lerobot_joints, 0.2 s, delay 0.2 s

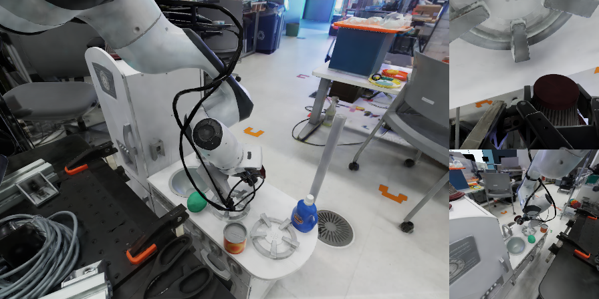R joints 18 86 -18 -67 139 167 -104, 707 6 63, 60 9 -80, 11 97 20, 52. Camera 232 -334 595, 59 56 -59, 70 -71 3
{"j1.pos": 17.8, "j2.pos": 86.3, "j3.pos": -17.6, "j4.pos": -67.1, "j5.pos": 139.4, "j6.pos": 166.6, "j7.pos": -104.4, "grip.pos": 60}

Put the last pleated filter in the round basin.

{"j1.pos": 17.5, "j2.pos": 82.4, "j3.pos": -16.8, "j4.pos": -71.6, "j5.pos": 138.8, "j6.pos": 164.8, "j7.pos": -105.7, "grip.pos": 13}
